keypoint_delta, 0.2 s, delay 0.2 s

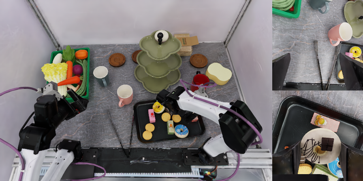R 218 850 369, 61 71 35, 49 0 -87, 65. L -288 709 347, 9 55 83, 87 -45 20, 92. Camera 940, -4 86 50, 100 5 0

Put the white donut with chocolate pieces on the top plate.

R498494501509501487494500510 L500500500500499500500499500
